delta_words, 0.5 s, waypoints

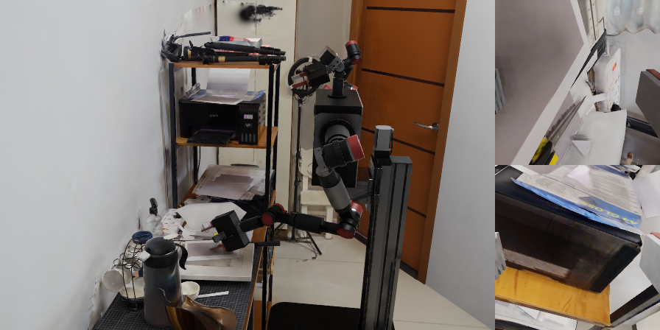R 220 401 2232, -92 36 13, 2 -31 95, 70. L -151 920 1672, -77 49 40, -44 -87 23, 70. Camera 1005, 0 34 94, 100 0 0

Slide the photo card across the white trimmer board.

R tipaway 0 L right 14 down 1 near 11 tipaway 0
